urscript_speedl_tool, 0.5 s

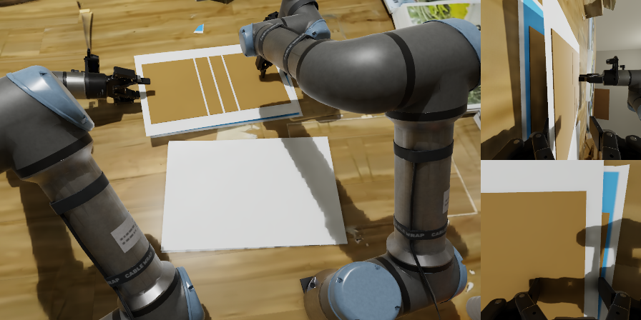R 122 841 761, -12 99 -4, 96 12 25, 80. L -281 785 652, 92 32 23, 31 -95 8, 54. Camera 852, 1 89 46, 100 -1 0

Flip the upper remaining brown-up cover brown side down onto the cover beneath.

speedl(in_tool([-0.001, 0.016, -0.046, 0.00, 0.00, 0.00]), a=5) # right
rq_move(23) # right
speedl(in_tool([-0.001, 0.003, -0.001, -0.13, 0.01, -0.01]), a=5) # left
rq_move(214) # left
